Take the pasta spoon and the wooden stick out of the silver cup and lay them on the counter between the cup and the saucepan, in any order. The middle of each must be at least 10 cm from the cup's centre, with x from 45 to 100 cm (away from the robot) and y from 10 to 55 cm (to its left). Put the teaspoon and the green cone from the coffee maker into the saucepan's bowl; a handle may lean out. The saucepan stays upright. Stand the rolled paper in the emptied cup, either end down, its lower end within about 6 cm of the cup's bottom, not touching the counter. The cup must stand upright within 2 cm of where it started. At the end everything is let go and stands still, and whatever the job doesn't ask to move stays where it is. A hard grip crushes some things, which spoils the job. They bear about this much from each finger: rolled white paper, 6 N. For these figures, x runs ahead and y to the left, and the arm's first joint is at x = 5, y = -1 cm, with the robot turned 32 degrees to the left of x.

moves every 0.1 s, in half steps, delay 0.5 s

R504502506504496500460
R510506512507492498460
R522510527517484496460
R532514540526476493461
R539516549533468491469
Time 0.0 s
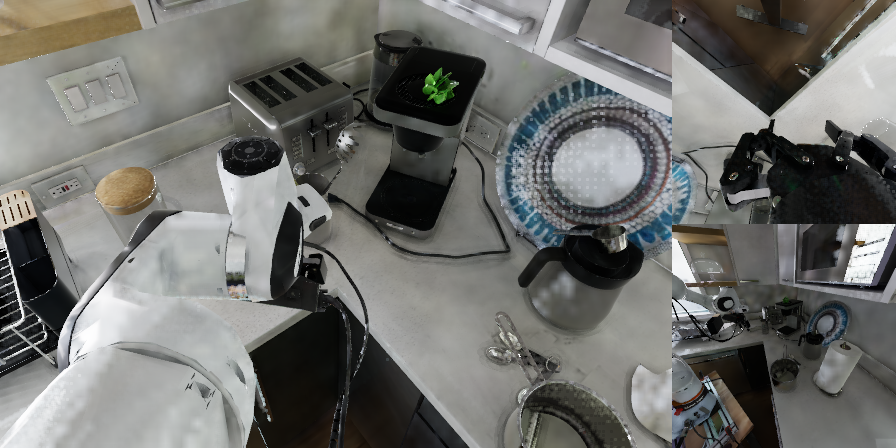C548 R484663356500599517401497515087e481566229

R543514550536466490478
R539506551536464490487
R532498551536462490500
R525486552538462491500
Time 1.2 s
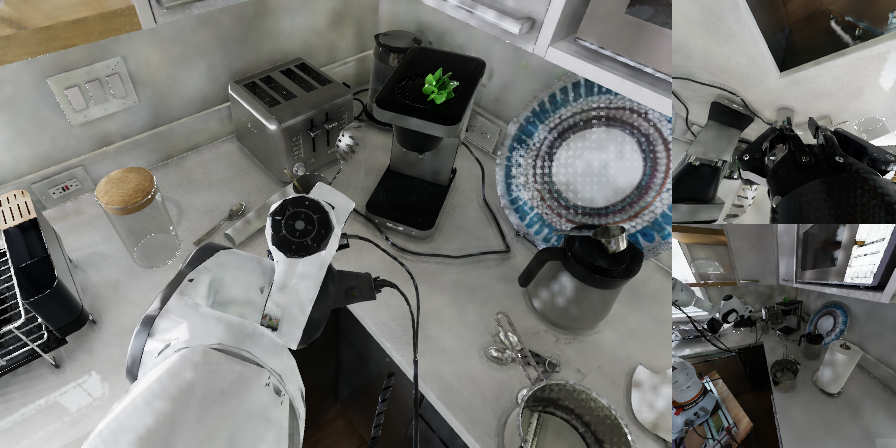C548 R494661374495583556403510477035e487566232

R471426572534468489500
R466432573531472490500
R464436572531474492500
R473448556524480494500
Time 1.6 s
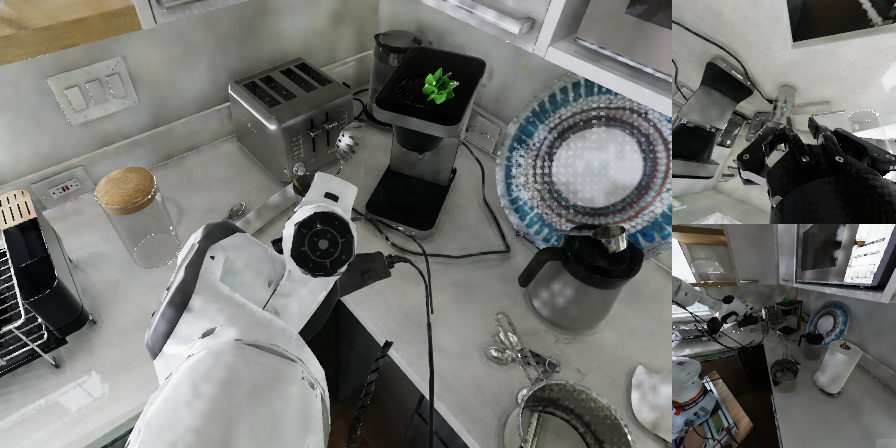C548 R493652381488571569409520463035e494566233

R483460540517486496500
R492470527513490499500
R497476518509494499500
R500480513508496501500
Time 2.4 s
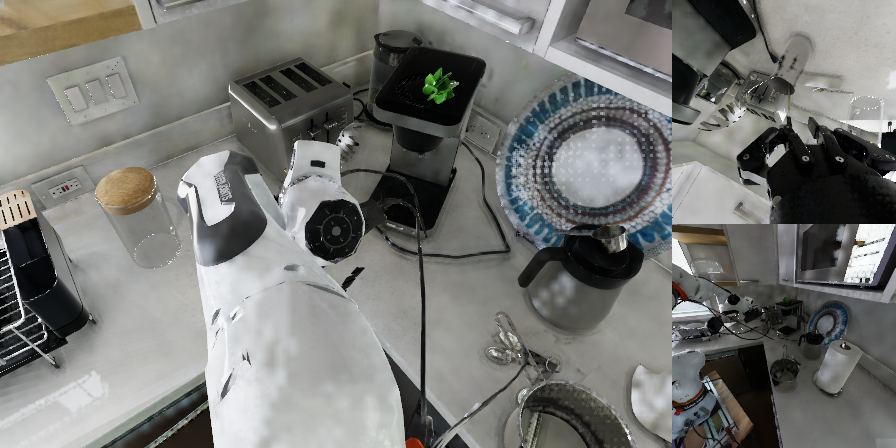C548 R485639397475555579422537450035e506569243

R502488505
R501492503
R502496501
R500498500
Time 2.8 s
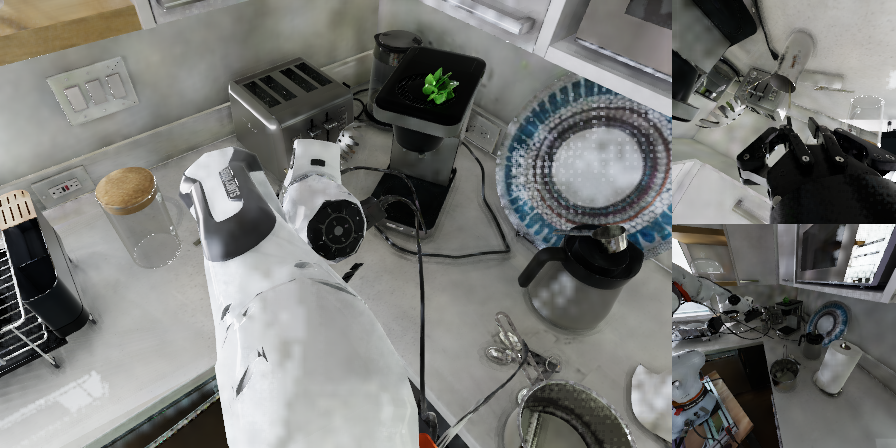C548 R485639397474554580422538449035e507569244

hold
hold
hold
R497508507498504499500
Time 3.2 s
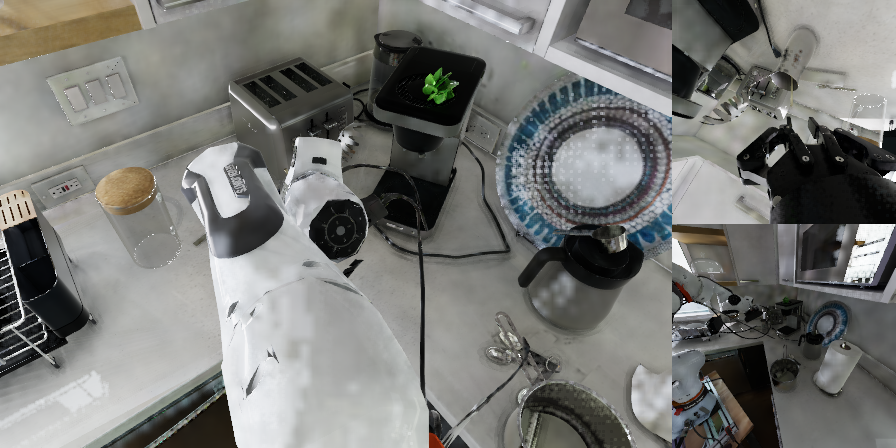C548 R485637398474553581422538450035e508570244

R497514514496508499500
R492528533493516497500
R492540550489524494500
R492554561485530490500
R494534555490526488500
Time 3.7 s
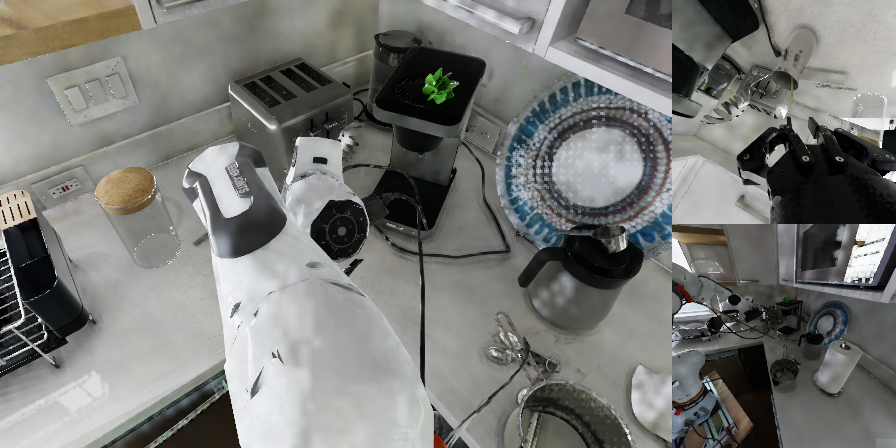C548 R485637398474553581422538450035e509570244

R494522562491528484500
R497504552496520483500
R499522559494522483500
R503546565489528483500
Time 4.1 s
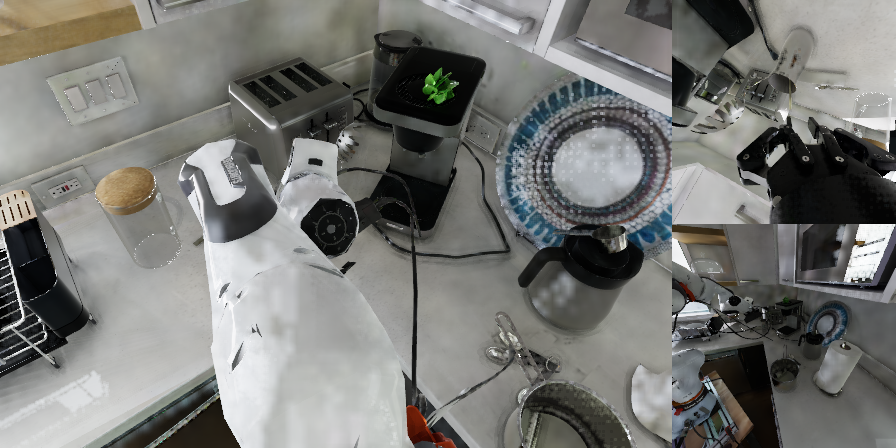C548 R483642401477555580419534453035e503570248

R508566569485528488500
R513578569485526490500
R518580565486522491500
R522576560489516494500
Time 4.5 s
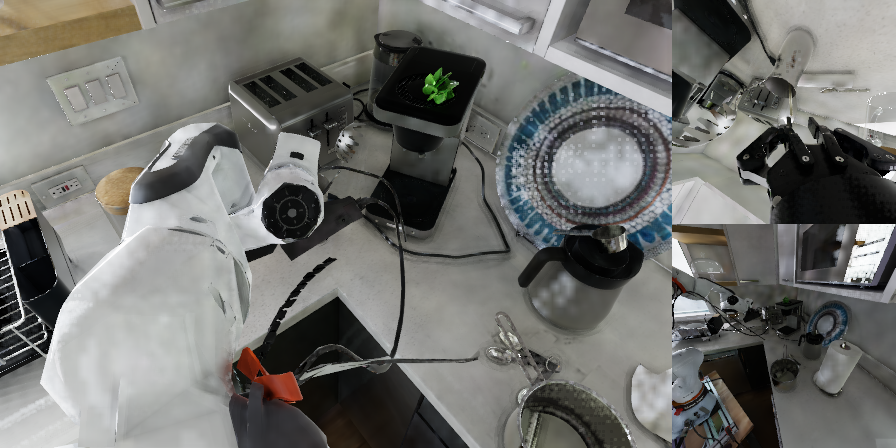C548 R480645407486558580415535460035e479570255

R525564548491512496500
R524552539494508500500
R522538527495506502500
R516532519494504504500
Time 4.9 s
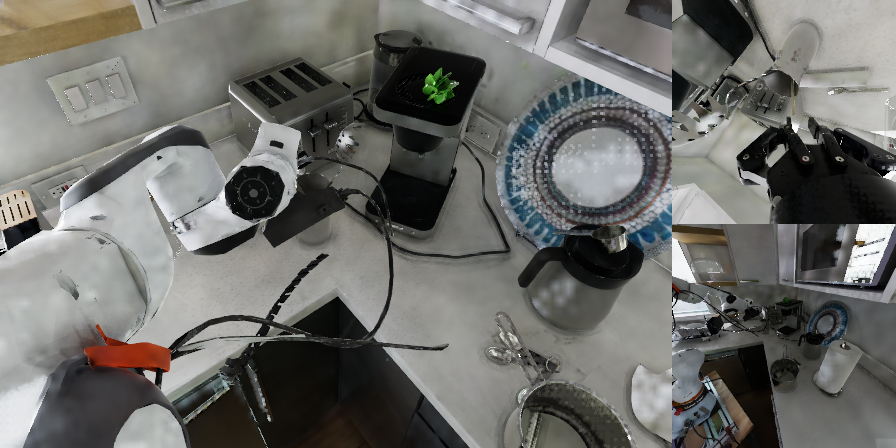C548 R478648415497561579413538467035e457577261

R514528514494504504500
R514528509494504504500
R514530509494504504464
R514530508494504504464
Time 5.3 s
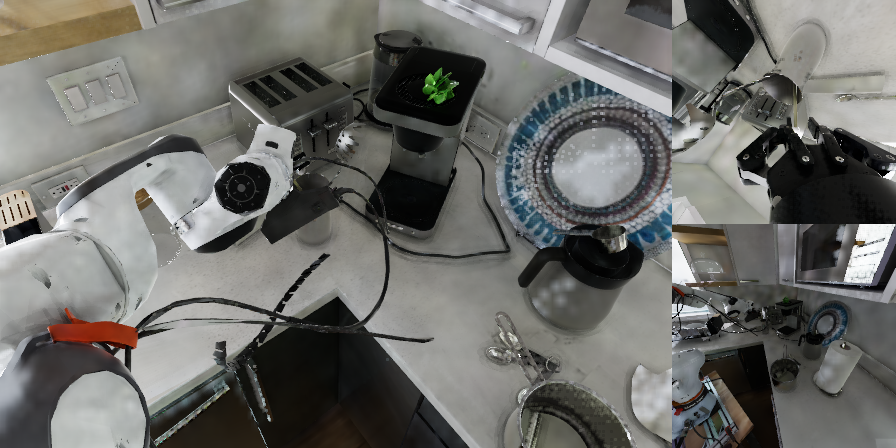C548 R479654420503563578414541470035e449584267

R514528508494504504468
R511518506497502503477
R505508504497500501486
R497504501500500500493
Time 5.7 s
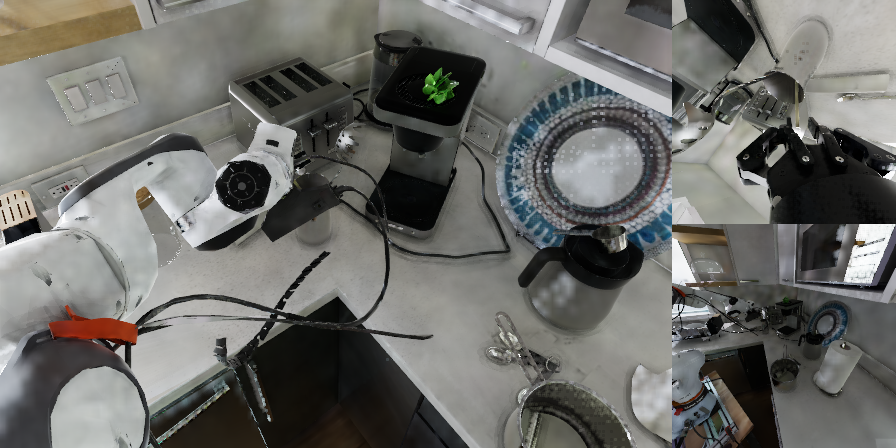C548 R479654422503562578414541470034e448585269

R497504497498500499493
R497504497498500499494
R497504497
R498504495
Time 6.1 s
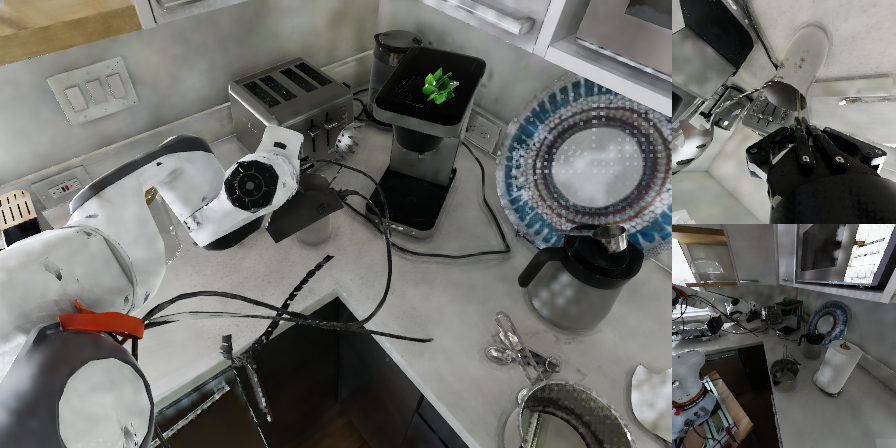C548 R481657423503564577412539471006e448586271

R498504495
R498504495
R496488494
R492472493
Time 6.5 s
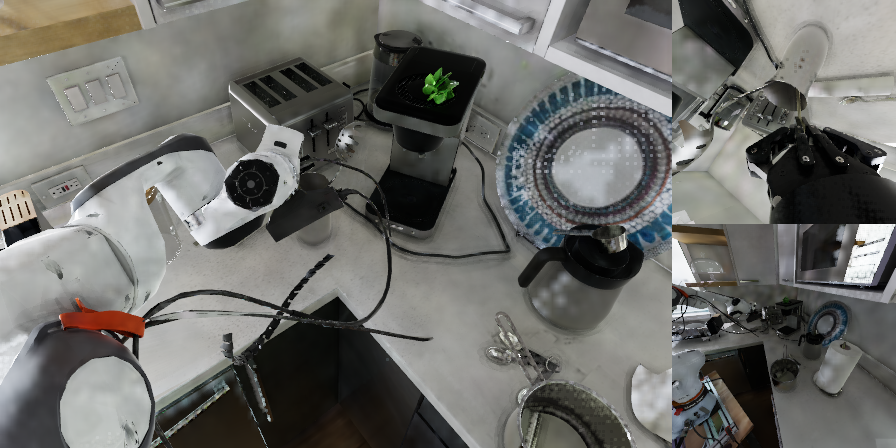C548 R481657423503564577412538471006e448586271

R482432491
R476392489
R471360487
R470346484
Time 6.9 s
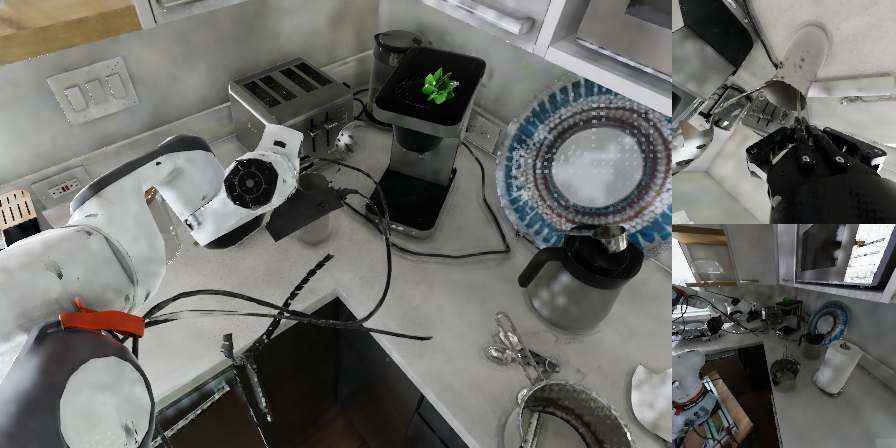C548 R481657423503564576412539471006e448586271

R470340484
R471338485
R475340488
R476346491
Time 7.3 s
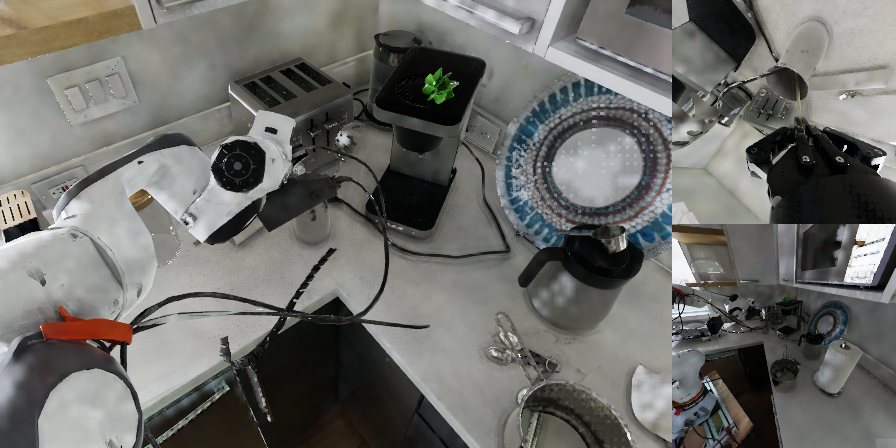C548 R478649423504565576413540470006e447585268

R481374493
R486400492
R493438495
R500462496
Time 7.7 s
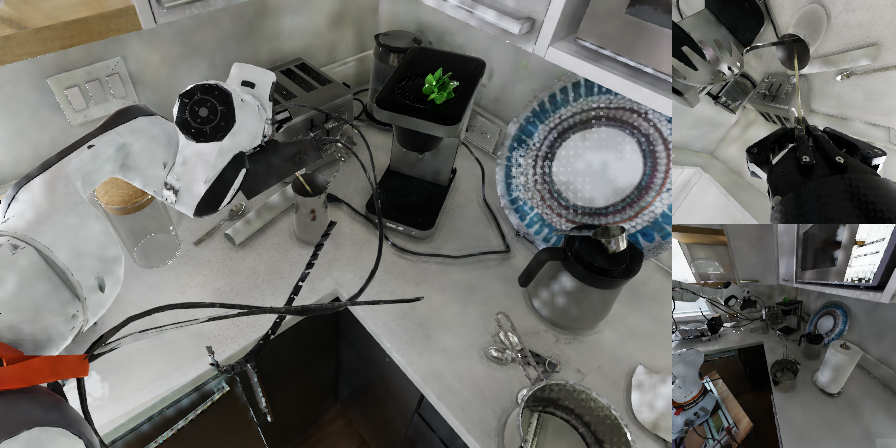C548 R472627421504565576413540470006e446582260

R503478497
R506482496
R508480497
R508480497
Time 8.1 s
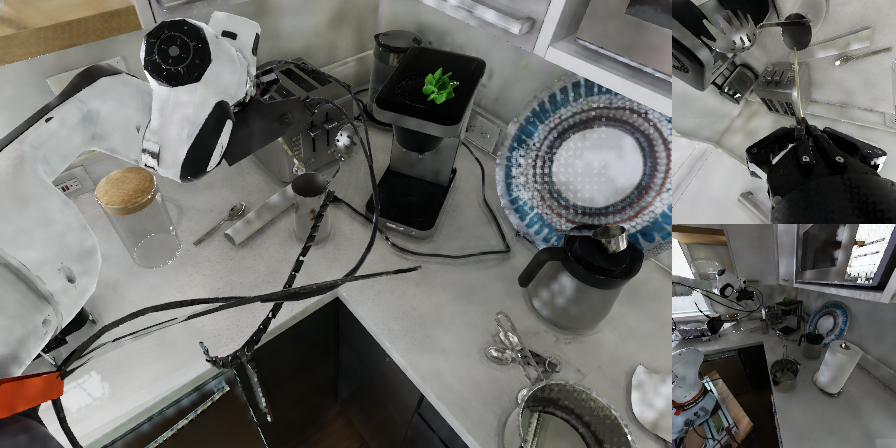C548 R469610421503565576413538470006e446581257

R505482498
R501486498
R496492499
R496498499
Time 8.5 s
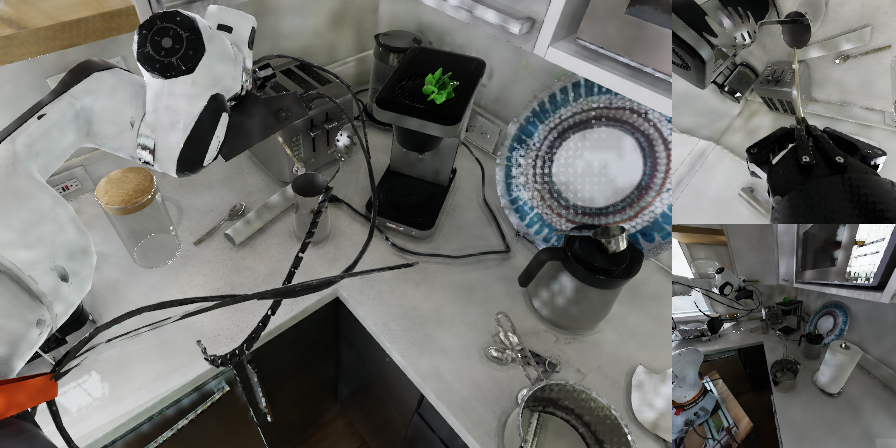C548 R468609421503565576413539470006e446581257

hold
hold
hold
hold
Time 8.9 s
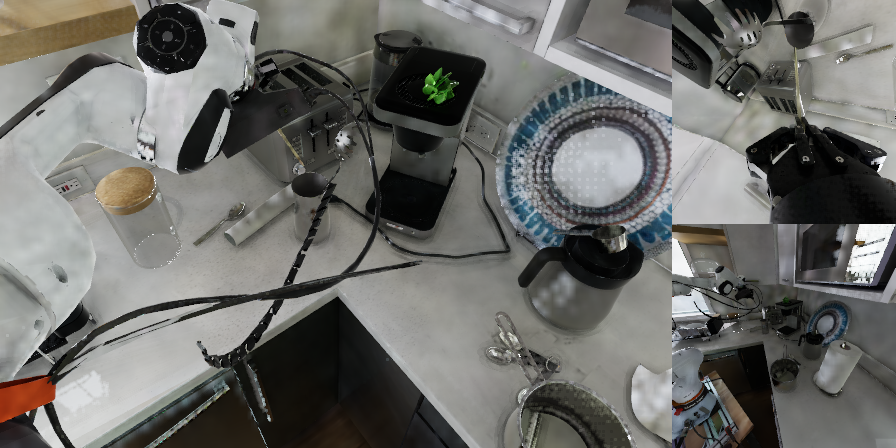C548 R469607420504565576412539471006e446581257

R509504493498500499494
R516504487494500498494
R535508468485500494494
R552512453478502492494
R565514441472502489494
R569516436470504489494
R568520434470504489494
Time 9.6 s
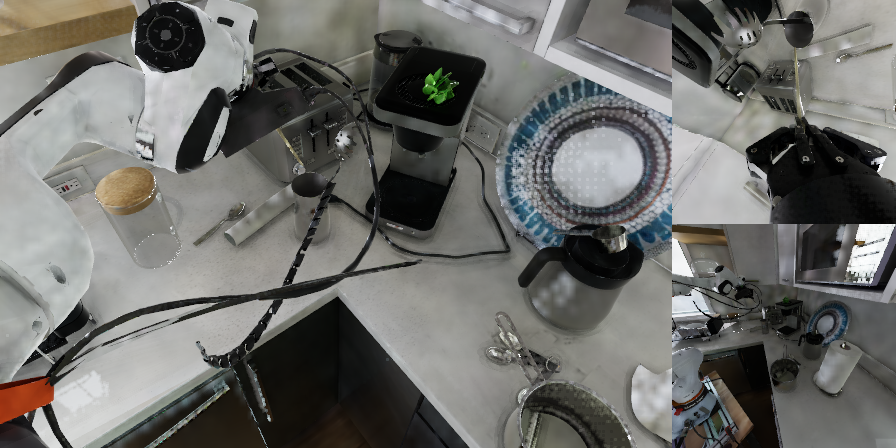C548 R469607420503565576413539471006e446581256

R565524435468504488494
R563532436468504488494
R561538440469504486494
R558544443469502486494
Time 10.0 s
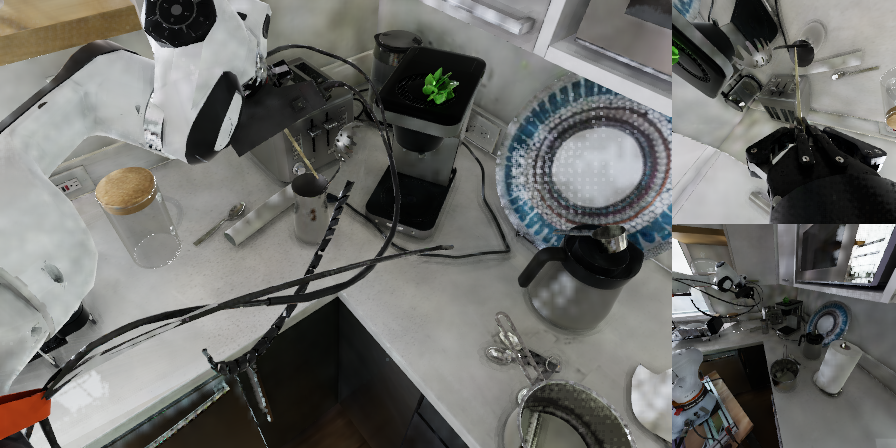C548 R477608413507573568414539467006e447580255

R558552447469502486494
R556562453469502486494
R557570457469502486494
R552576464471500485494
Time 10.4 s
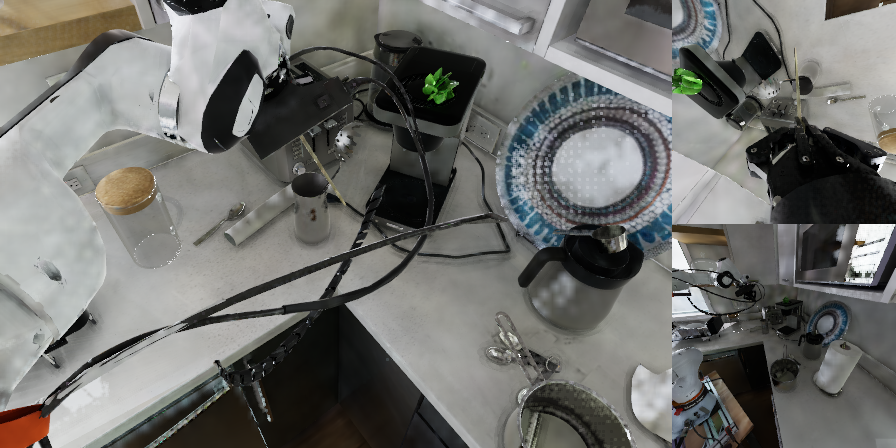C548 R488611403514583554416538462006e448579254

R548582469471500485494
R545586470471500485494
R545586470471500485494
R545586470471500485494
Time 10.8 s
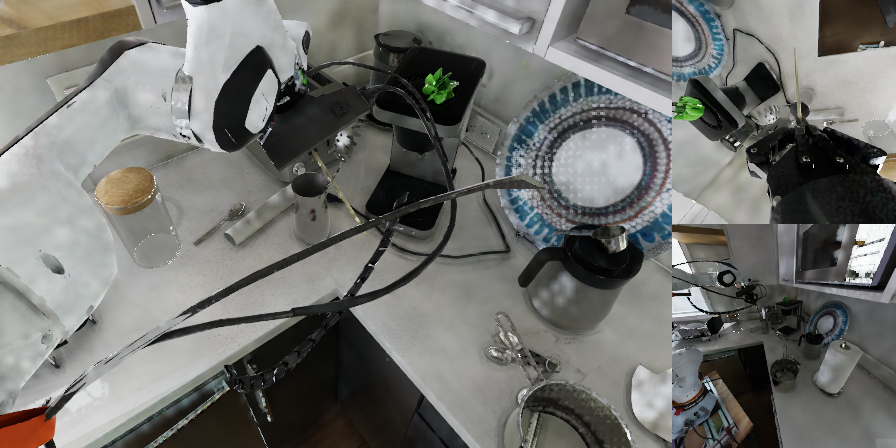C548 R496619394520590539417536458006e448579255

R547586471472500483494
R547586471472500483494
R547586471472500483494
R547588471471500485494
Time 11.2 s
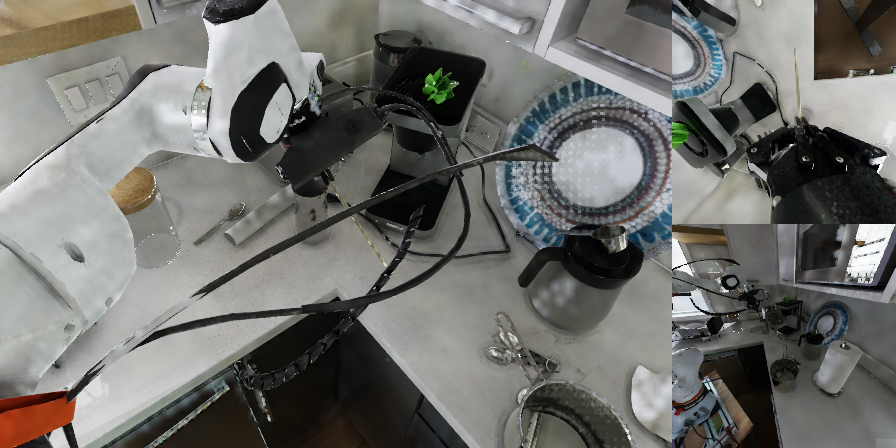C548 R503630387525594524418534454006e449580257

R549588472470500484494
R550588470470500484494
R550586470470500484494
R550586470471500485494
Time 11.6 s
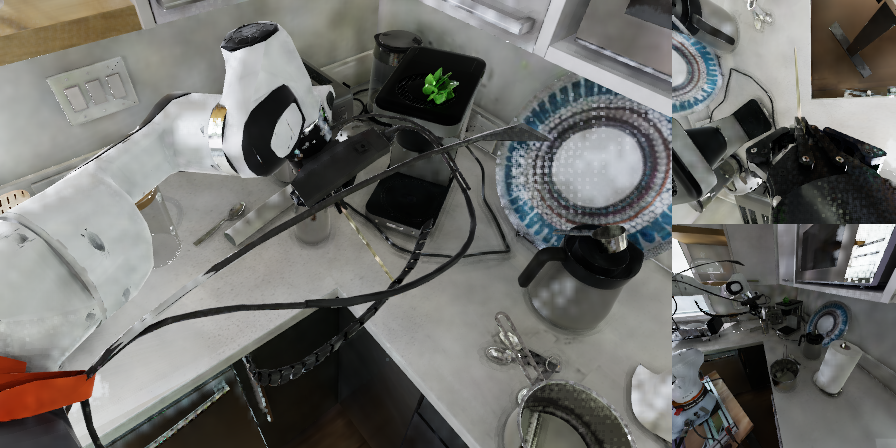C548 R509643382531595510419532451006e448581261

R550588470471500485494
R550588470470500484494
R550590470470500484494
R550590470469500486494
